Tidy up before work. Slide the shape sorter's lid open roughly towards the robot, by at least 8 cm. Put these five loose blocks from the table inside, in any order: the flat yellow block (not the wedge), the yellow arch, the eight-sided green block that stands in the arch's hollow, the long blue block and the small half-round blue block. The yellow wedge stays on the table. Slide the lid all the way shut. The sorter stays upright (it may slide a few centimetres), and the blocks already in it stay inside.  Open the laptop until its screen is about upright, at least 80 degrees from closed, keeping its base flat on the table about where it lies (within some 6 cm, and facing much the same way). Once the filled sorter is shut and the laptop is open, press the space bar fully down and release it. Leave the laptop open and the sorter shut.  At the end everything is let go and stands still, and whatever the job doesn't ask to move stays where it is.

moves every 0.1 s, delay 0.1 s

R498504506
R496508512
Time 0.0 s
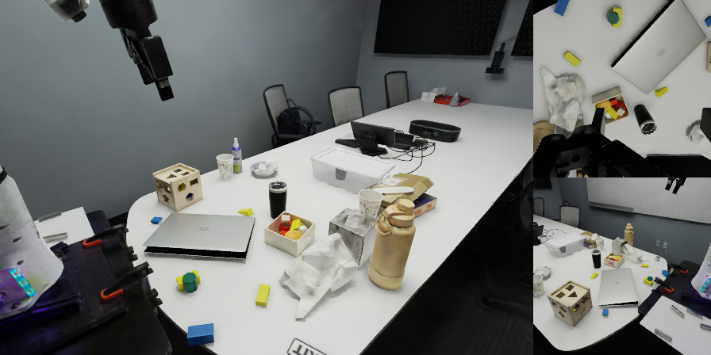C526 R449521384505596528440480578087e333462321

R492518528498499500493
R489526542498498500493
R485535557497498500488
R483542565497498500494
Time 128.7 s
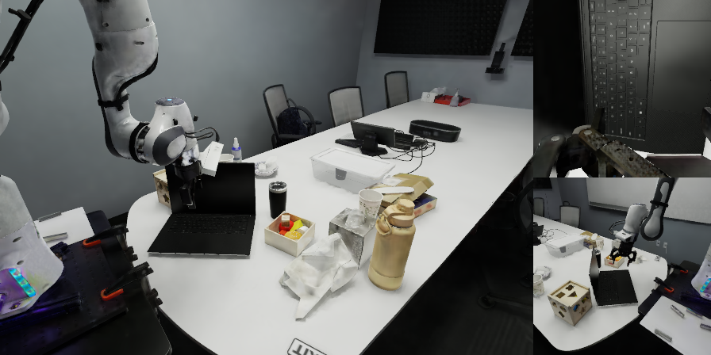C526 R440616448501597525496525403088e416462378

R501500502
hold
hold
hold
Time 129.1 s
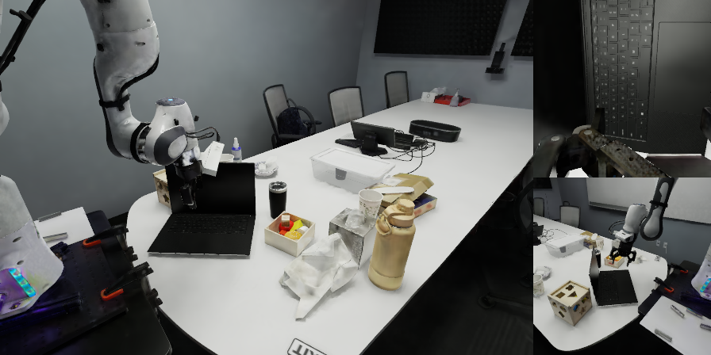C526 R440616448501597526496526403088e417462378

hold
hold
hold
hold
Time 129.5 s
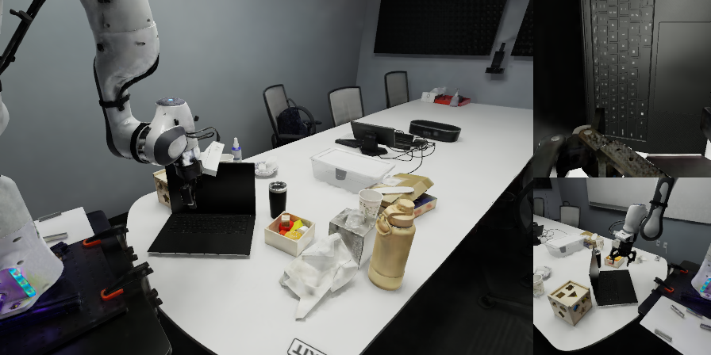C526 R440616448501597526496526403088e417462378

hold
hold
hold
hold
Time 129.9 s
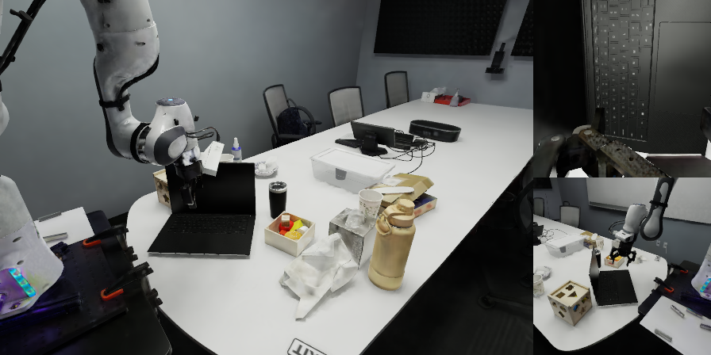C526 R440616448501597526496526403088e417462378

hold
hold
hold
hold
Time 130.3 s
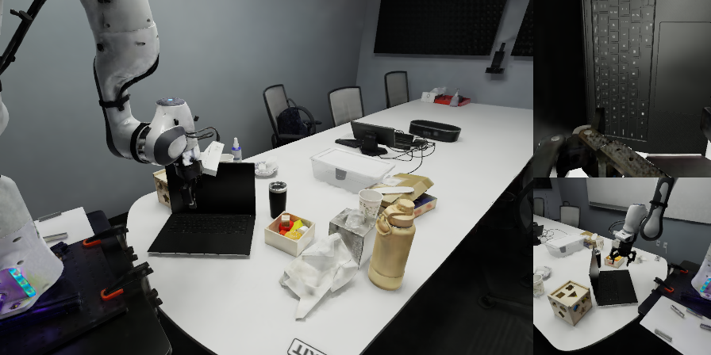C526 R440616448501597526496526403088e417462378

done
